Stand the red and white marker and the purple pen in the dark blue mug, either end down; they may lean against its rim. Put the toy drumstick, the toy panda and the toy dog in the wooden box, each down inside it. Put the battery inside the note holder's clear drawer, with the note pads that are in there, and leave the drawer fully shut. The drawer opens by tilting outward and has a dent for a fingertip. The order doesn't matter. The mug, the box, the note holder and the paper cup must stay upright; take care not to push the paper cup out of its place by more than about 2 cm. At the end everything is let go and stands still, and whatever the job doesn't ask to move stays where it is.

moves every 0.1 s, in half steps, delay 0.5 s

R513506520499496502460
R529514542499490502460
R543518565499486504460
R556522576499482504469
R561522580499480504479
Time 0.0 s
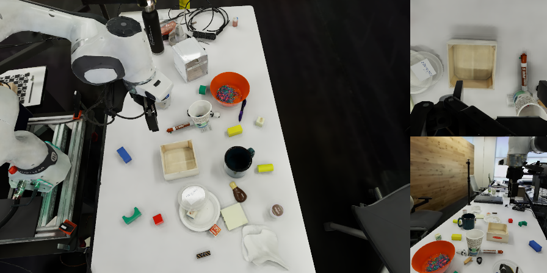C564 R458685355501600492478508597088e348576338

R566522578499480504489
R567520576496480505500
R567520574496480505500
R567520574496480505500
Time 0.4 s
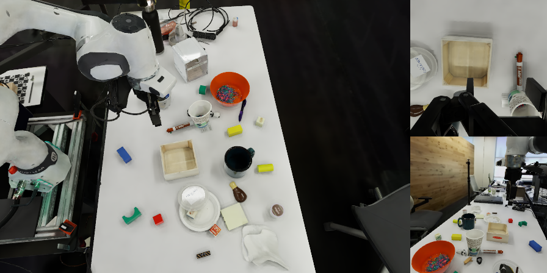C564 R461687362500600492473508596055e353576339

R566520573496480505500
R562520572495480507500
R560520571493480506500
R560522571493478508500
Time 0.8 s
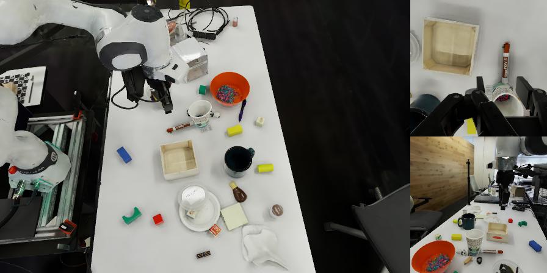C564 R468690374499600492464507593044e365577342

R560524571493478508500
R560530571495478507500
R559534569495480507500
R558538566495480507500
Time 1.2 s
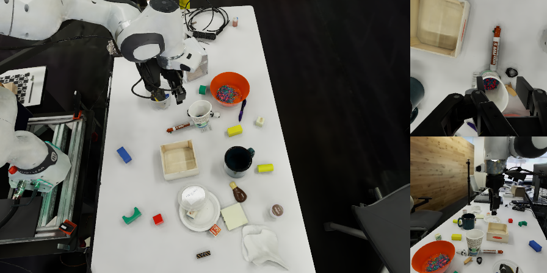C564 R476693386499600492456507590044e376580345

R557542563493478506500
R555550561493478506500
R552556557493478506500
R548564552493478506500
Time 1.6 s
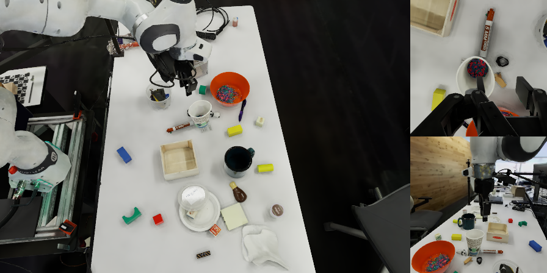C564 R483697397498600491448506585044e388586349

R546570546493478506500
R541576538493478506500
R536578529493480506500
R528556517494484504500
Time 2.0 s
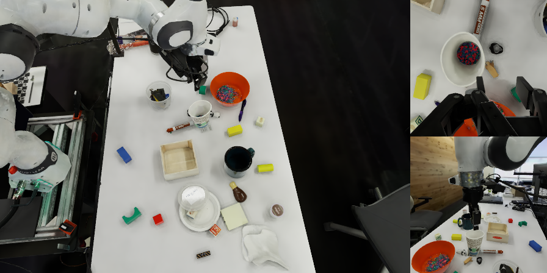C564 R490704406496599490440506580044e398593354

R522550509494486504500
R519542506495486502500
R516540502495486502500
R514536501496486500500
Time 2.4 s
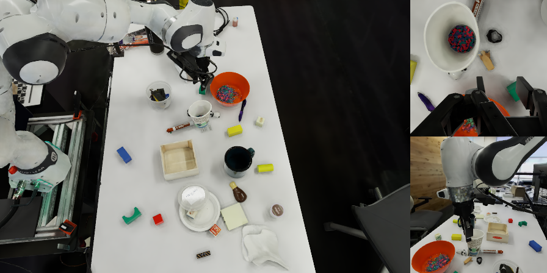C564 R494716413495599488433505574044e406601358

R513532501496488500500
R513526501498490499500
R514522501498492499500
R515520500499492497500
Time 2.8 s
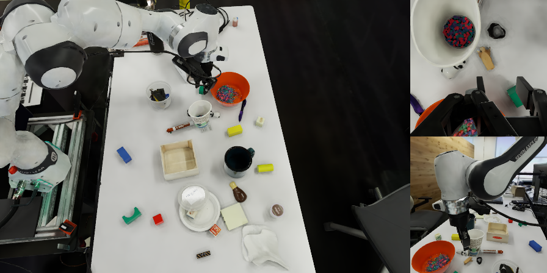C564 R495724414493599487429504570044e411607360

R515520500497492497500
R515522500497492497500
R513518499497492497500
R515512500497492497500
